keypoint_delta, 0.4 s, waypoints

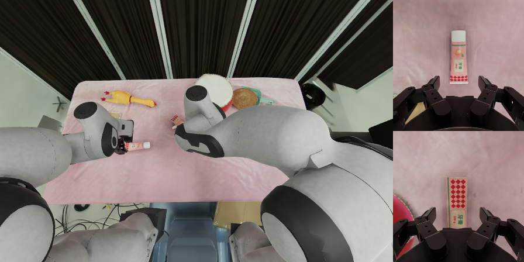R 2 775 306, 0 100 -1, -62 -1 -79, 80. L -334 779 247, 0 100 0, 6 0 -100, 73. Camera 857, 1 93 37, 100 -1 0

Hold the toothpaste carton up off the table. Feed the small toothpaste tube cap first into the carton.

R502509500495499494505500507 L500508500501501506500501496
